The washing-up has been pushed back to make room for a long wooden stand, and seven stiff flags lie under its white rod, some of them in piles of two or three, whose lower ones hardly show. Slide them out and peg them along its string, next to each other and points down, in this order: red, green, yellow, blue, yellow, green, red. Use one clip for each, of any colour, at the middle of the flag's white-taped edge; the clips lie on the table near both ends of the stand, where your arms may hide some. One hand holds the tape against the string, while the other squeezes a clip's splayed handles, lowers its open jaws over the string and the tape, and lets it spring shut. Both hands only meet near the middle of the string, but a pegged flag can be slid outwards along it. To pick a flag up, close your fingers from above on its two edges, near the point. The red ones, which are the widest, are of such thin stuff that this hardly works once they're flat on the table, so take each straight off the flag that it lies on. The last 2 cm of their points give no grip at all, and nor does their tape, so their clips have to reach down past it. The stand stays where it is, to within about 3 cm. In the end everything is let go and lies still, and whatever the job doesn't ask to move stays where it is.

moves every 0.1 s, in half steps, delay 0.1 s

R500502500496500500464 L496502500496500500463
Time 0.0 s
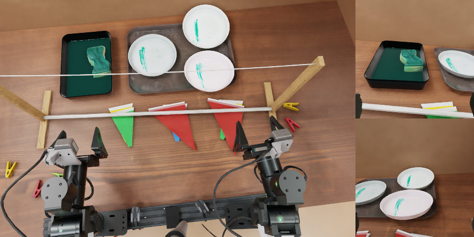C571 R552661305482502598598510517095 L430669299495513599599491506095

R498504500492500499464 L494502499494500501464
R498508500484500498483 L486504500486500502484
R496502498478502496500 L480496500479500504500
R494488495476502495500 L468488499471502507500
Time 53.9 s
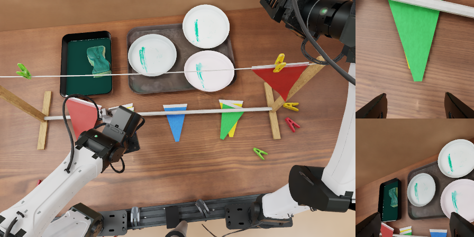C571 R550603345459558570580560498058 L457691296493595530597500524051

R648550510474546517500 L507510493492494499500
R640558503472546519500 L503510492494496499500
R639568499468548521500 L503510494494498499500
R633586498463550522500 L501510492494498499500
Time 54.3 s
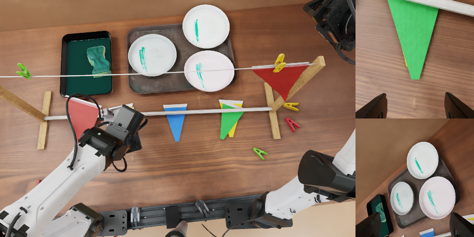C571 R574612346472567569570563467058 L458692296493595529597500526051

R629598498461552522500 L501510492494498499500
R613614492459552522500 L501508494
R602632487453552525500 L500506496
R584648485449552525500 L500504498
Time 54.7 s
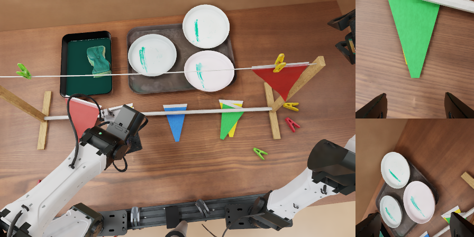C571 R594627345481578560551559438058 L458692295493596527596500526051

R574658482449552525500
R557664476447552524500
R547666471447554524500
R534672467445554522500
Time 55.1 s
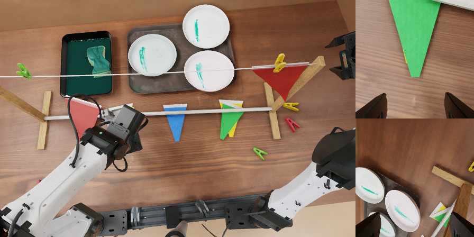C571 R603651343483590541527544415058 L458693295493596526596500527051

R526676463445554522500
R521670458447552520500
R517662456450550519500
R514636459458544516500
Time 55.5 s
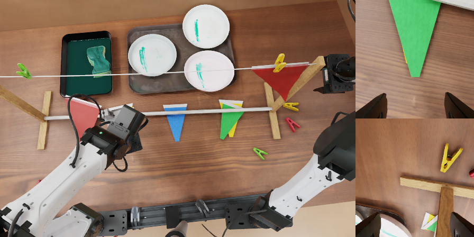C571 R605677338480596520503521402058 L458693295493596526596500527051

R514614461464540512500
R515582469475532509500
R513560473481524506500
R512540479485518504500
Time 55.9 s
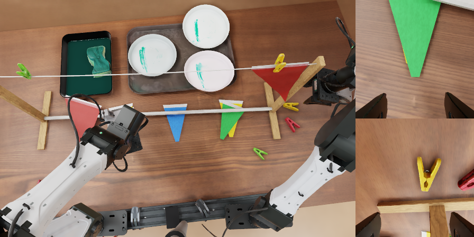C571 R606693335476597508486505401058 L458693295493596526596500527051

R508528483490512503500
R508524485492508503500
R508520485494508503500
R508520485494506503500
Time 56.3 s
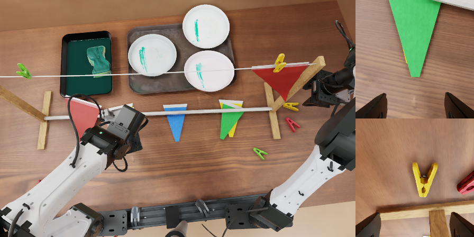C571 R606695334476597506483502402058 L458693295493596526596500527051

R508520485494506503500
R505518487494504501500
R501512490
R500506496
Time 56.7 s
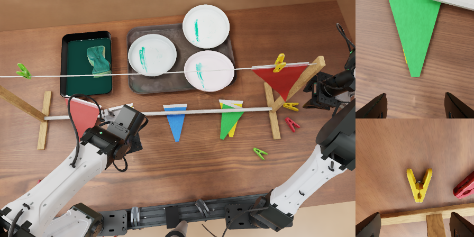C571 R607697332475597505480499402058 L458693295493596526596500527051

hold
hold
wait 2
R500490502504498498492 L492498497500502500513
R497478506506494499492 L487498493500502500513
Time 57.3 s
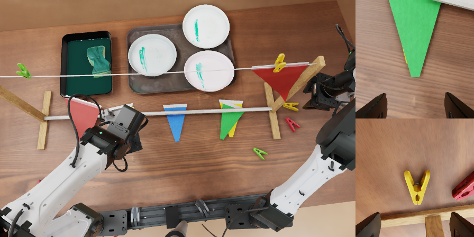C571 R607697332475597504480499402057 L458693295493596526596500527054

R497446514515486494495 L473498487500508500506
R495414524523478490500 L458498483500510500500
R498366538540468484500 L446502478500514500500
R501320550554460480500 L443510472496518502500
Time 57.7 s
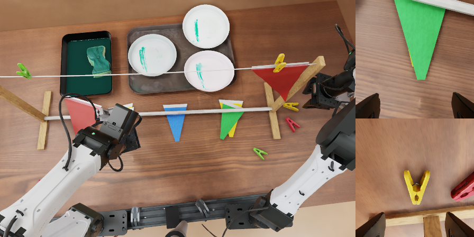C571 R607696332475597504484500401051 L454691296494596528597499526063

R498288558567452475500 L445514472494520503500
R492280557569448475500 L448512474494522501500
R477290548567446477500 L450514475496522502500
R467302543567444477500 L452514475496522502500
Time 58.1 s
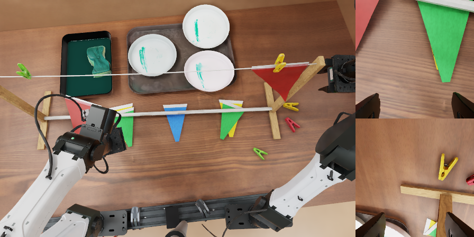C571 R609671339484595526504527404051 L444691295494596528598500522063

R450308535565444477500 L456514475496522502500
R436306529565442475500 L458514477496522500500
R415308525565440475500 L460514478496522500500
R397312523565438475500 L460514478496522500500
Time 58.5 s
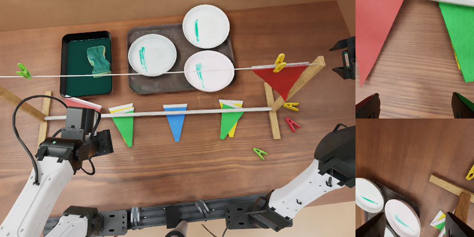C571 R606649345485587546529549418051 L436691294495596528599500517063

R375322517565436475500 L462514478496522500500
R364330513565436475500 L464514476496522500500
R347340506563436477500 L466514476498522500500
R335354498558434480500 L467514474498522498500
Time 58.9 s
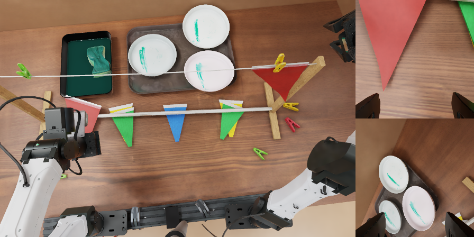C571 R591629351479574564555563445051 L428691293496596527599501512063

R324376491554434482500 L467514474498522498500
R319396484550436485500 L468514476498522498500
R316418474544436487500 L474514479498522498500
R314428468541438488500 L476514479498522498500
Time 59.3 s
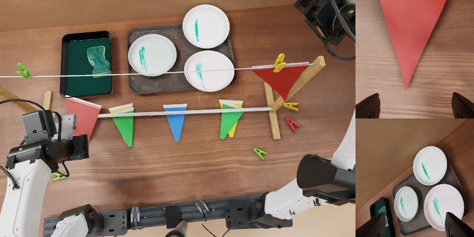C571 R566614354465559572573566482051 L420691291497596528600501507063

R317440462539440490500 L486514482498520498500
R318448456539440490500 L494514485498516496500
R322458449537442492500 L503512490498512496500
R325464445537444492500 L507510491498510496500
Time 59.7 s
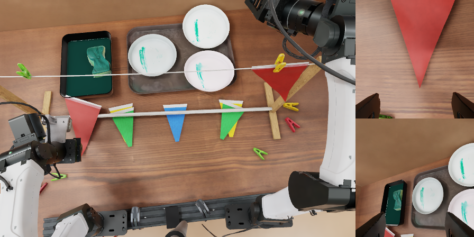C571 R537610354446549569577562516051 L415691290498596528600502501063

R328470439537446494500 L509510493498508496500
R332472436537448494500 L507510493498504496500
R338478434537452494500 L507510493
R342480435537454494500 L507508493
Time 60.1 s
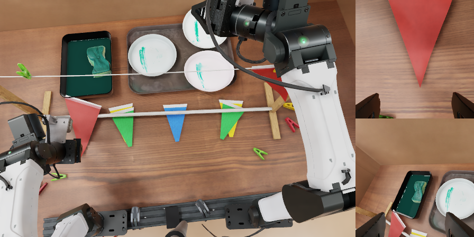C571 R507610349429541558570555547051 L416692290499596528600502499063

R346486435537456494500 L507508493
R347492441537458494500 L505508492
R347510447535460494500 L505508492
R346526453531462491500 L503506492
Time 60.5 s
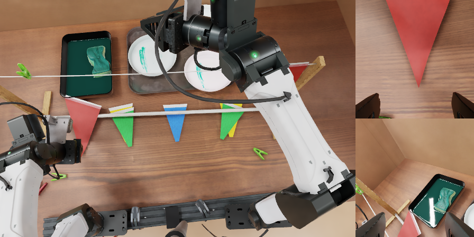C571 R480608340417531546555542572051 L416692290500596528600500498063

R346530451533462493500 L502504496
R347520449537464496500
R349508445540464498500
R349496443542464501500
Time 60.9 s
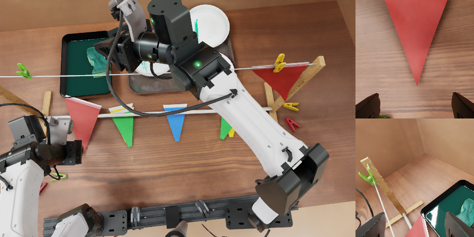C571 R454617334410529532540530586050 L416693289501596527600500498063

R357484444544464505500
R363482445543466509500
R387482450539470508500
R407482452533474508500
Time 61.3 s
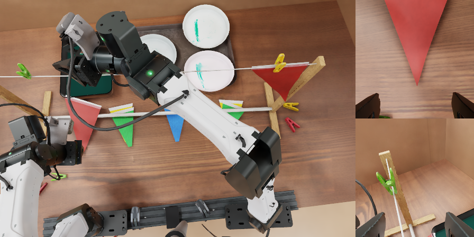C571 R430623327405525520524515596050 L416693289501596527600500498063

R436472461529480509500
R455462467525484511500
R475456473519486510500
R484454476515490510500
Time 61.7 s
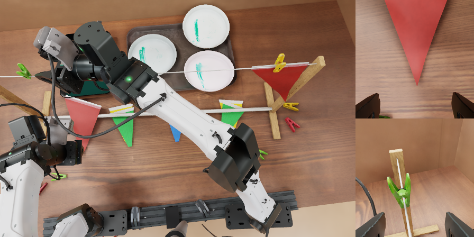C571 R420626324404523515517506598050 L416693289501596527600500498063

R489456475511490509500
R491458475509490507500
R491460475509490507500
R491460475509490507500
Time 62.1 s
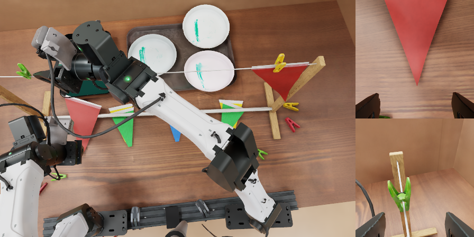C571 R419625324404521515516504599050 L416693289501596527600500498063

R493470475506492505500
R494482483504494502500
R499492492
R500496498
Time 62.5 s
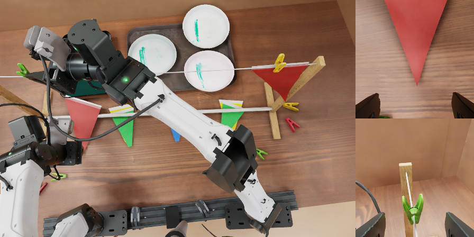C571 R418621321402518512513501599050 L416693289501596527600500498063

hold
hold
hold
hold
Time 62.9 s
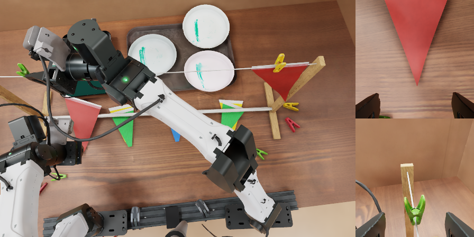C571 R418621321402518512512501599050 L416693289501596527600500498063

R494504501 L500506504496500500500
R488506503 L499512508492500501500
R478514502 L500530520480500500500
R470522503 L497544532470500503500
R468524503 L491546549467500505500
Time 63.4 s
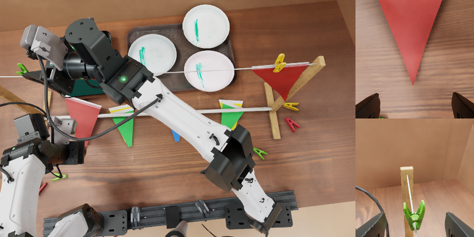C571 R416620321402517511511500599050 L418697289503598519600497497063

R472522503 L486538557471498509500
R479514504 L483526548479496508500
R483508506 L484524536487496509500
R487506509 L485524527493496507500
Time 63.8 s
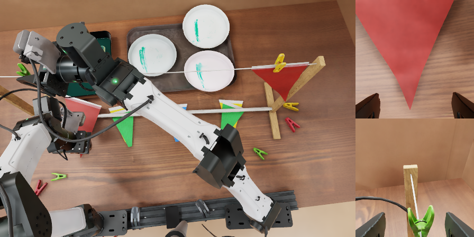C571 R411623320402518509510501600050 L418704294504600502600496497063

R489508509 L487522523495498506500
R487512509 L490518521
R487512509 L490516521
R487512507 L490516519
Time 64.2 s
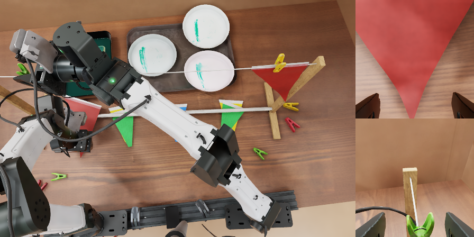C571 R410623321402518509510500600050 L418708295503600499600497498063

R491512507 L493514513
R495508508 L493516509
R497508508 L493518507
R497508508 L496522504
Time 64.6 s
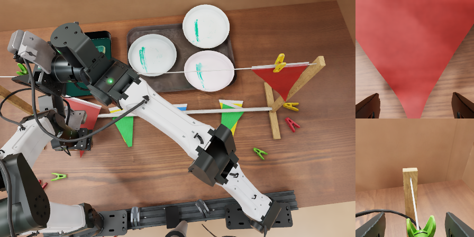C571 R409623321402518509510500600050 L417709297502600500600498498063

R497508508 L496522500
R497508506 L496520498494502503500
R498506504 L497518494494502503500
L496514496496502504500
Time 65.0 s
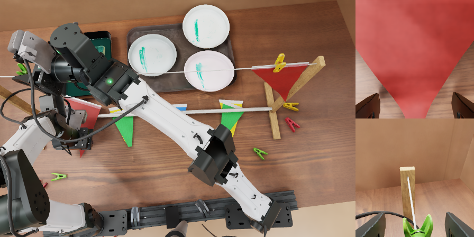C571 R408624321402518511511500599050 L417711298502600501600498498063

L498512496
L498512496
L498510498
L496510496
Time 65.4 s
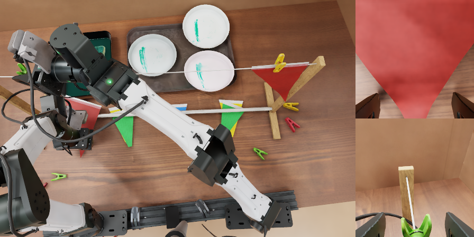C571 R408624322402518512512500599050 L417712298501600500600499498063

L498506498
L498504498
L498504498
L498504498
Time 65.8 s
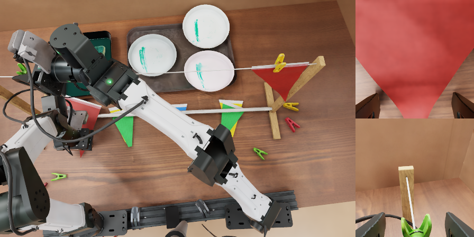C571 R408624322402519512512501599050 L417712297500600500600500497063

L498504498
L498504498
L500504498
L500504498
L498504498
L498504498
L500504498
R500500500500500500460 L500504498498500500462
R500500500500500500460 L500504498498498500462
R500500500500500500471 L498504496498498500482
R500500500500500500486 L500504496498500500488
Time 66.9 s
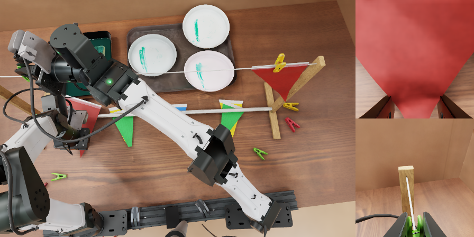C571 R408624322402519512512501599014 L417712298500600500600500497038

R500500500500500500487 L500504496496500500488
R500500500500500500487 L500504496496500500488
L499500490
L500496484
R502494500 L501490476
R502488500 L501484470
R502480500 L501480458
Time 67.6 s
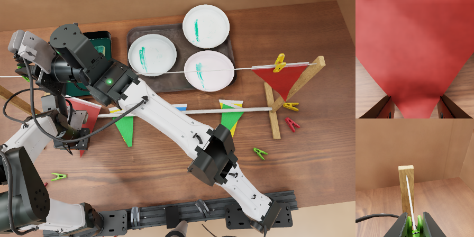C571 R408624322403519512512501599014 L417712297500600499600500497038

R504472500 L499472458
R516472500 L496468463
R528474501 L495462471510500501490
R542472503 L495464475510502501490
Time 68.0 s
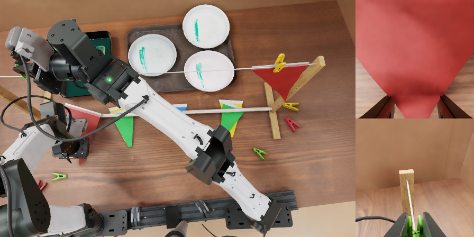C571 R409623321403520512512501599014 L417710289500600496600499498038

R558454502 L496468477508502501490
R563426499505500509490 L497476488506502499490
R563418497507498511490 L498482496506502499490
R549430495507498509490 L498484502506502499490
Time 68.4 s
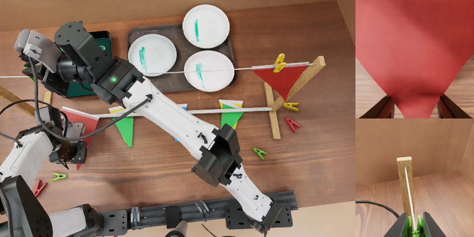C571 R412625322403523512513503599014 L417708286500600496600500498038

R535448494505498507490 L500484502506502501490
R527460495503498506490 L500484502506502501490
R525466497504498504490 L500484502506500499490
R526462497504498504490 L500486502506500499490
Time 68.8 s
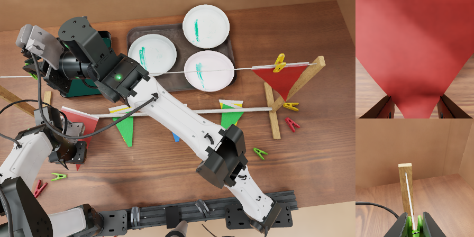C571 R414622322403521512512503599014 L417707286500600497600500497038

R526460497503498506490 L500492502
R525462497504500504490 L502496502
R517468496504500504490
R506482497
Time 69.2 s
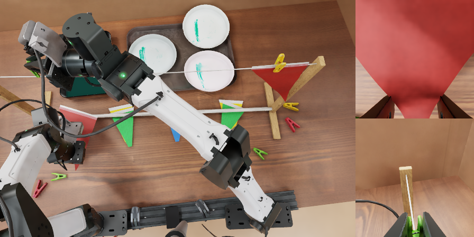C571 R417618322403519511512502599014 L416706286499600499600501497038

hold
R498512504
R498512504
R498512504
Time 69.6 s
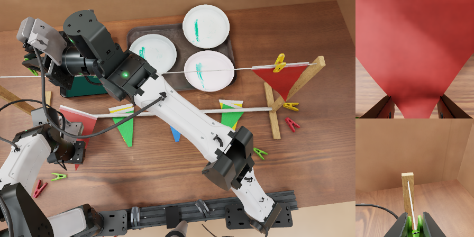C571 R418615321402518511512501599014 L416706286500600499600500497038

R498510504
R498510504
R498508504
R498510504
R498508502
R498508502
R496508502 L500498498504500500490
R498508502 L500496496506498501490
R498508502 L503494490516496500490
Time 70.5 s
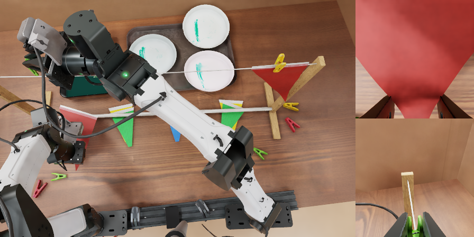C571 R418615321402518511512501599014 L417706285500600500600500498038

R498508502 L505492488524496499490
R498506502 L507484491536492498490
R498506502 L511478493543492495490
R498506502 L514472500549490493490
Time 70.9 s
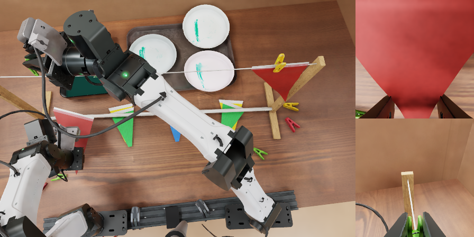C571 R418616321402518511512501599014 L417703283499599515600500503038

R498506502 L515468508555490492490
R498504502 L516460520559490492490
R498506502 L517454530561488491490
R498504502 L517442548564488487490
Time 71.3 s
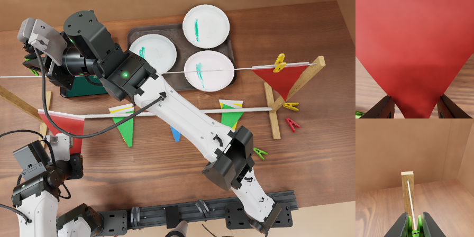C571 R418616321402518511512501599014 L417697284497588547600499509038

R498504502 L514434558564488483490
R498504502 L513430566559492478490
R498504502 L513430570553494478490
L513436570545498477490
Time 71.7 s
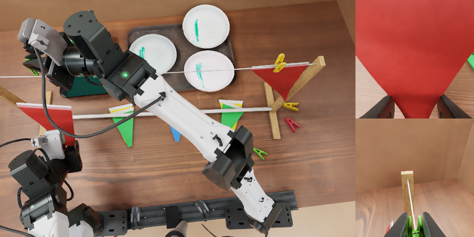C571 R418616321402519511512502599014 L417684294494563577599493513038

L513446566539500478490
L513460562528502479490
R500496500 L514468556524502478490
L511474547518500482490
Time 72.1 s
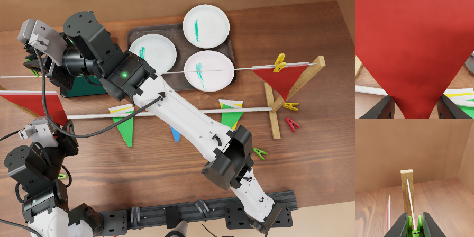C571 R418617321402519511512502599014 L417671307496540591598486510038

R500496500 L510480539514500483490
R500496498 L507488527509500487490
R500496498 L502492520505498490490
R500496498 L503498512501498494490
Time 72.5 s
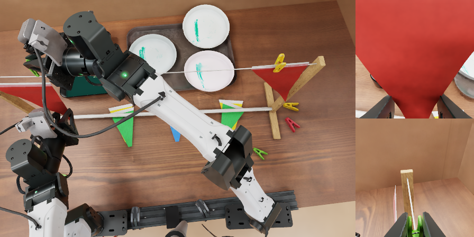C571 R418617321402519511512502599014 L418668312499532595597479508038

R500496498 L501502510
R500496498 L499500508
R500496498 L497500508
R500496500 L497498508
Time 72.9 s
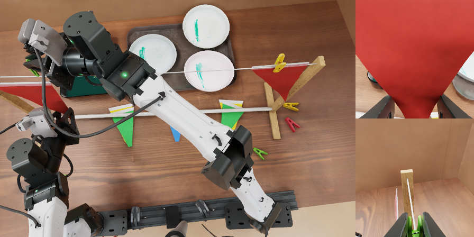C571 R418617321402519511512502599014 L418668313500532595597477507038

R502496500 L497498508
R500496500 L497496506
R500496500 L495494506
R500496500 L498492504
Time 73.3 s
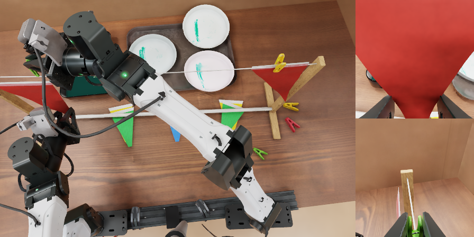C571 R418617321402519511512502599014 L419669313500533594597477508038

R500496500 L498492504
R500496500 L498492504
R500496500 L498492502
L500492502
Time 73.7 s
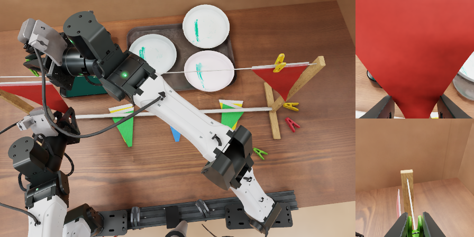C571 R418617321402519511512502599014 L418669313500533594597476508038

L500492502
L500494502
L500496500
hold
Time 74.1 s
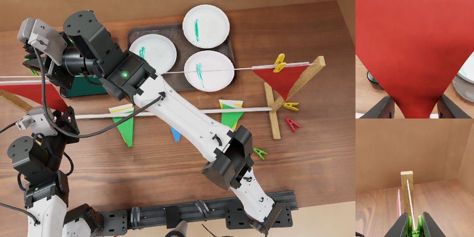C571 R418616321402518511512502599014 L418668314500532595597477508038

hold
R494504499 L502500504
R486506500 L501502510502502502490
R482510500 L502504514
R480512500 L502512514500502504490
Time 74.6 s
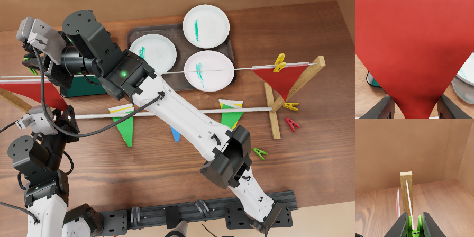C571 R417616322402518511512501599014 L418667315500531595597477507038

R478510496 L502510514
R479506492 L501512512
R479504488 L501512510498500504490
R479504488 L501510510
